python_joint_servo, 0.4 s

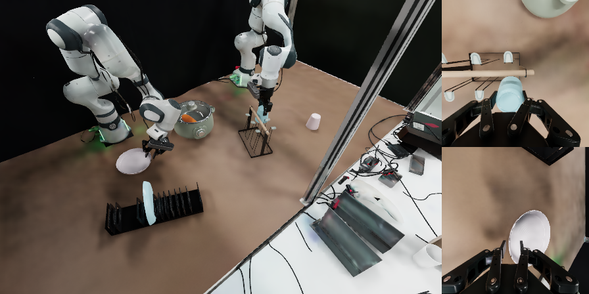R joints 3 10 26 -149 -33 128 76, 306 -438 37, -17 -50 -85, -29 -80 52, 36. L joints -6 18 -31 -113 12 127 68, 494 203 169, -3 1 -100, -94 35 3, 63. Camera 1164 -592 913, -56 41 -72, 59 80 0
right.servo_j([0.051, 0.181, 0.450, -2.594, -0.579, 2.235, 1.333])
right.gripper.move(0.036)
left.servo_j([-0.102, 0.307, -0.543, -1.978, 0.208, 2.219, 1.187])
left.gripper.move(0.063)

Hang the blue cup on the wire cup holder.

right.servo_j([0.047, 0.218, 0.434, -2.608, -0.613, 2.298, 1.359])
right.gripper.move(0.019)
left.servo_j([-0.113, 0.345, -0.530, -2.014, 0.257, 2.304, 1.147])
left.gripper.move(0.029)
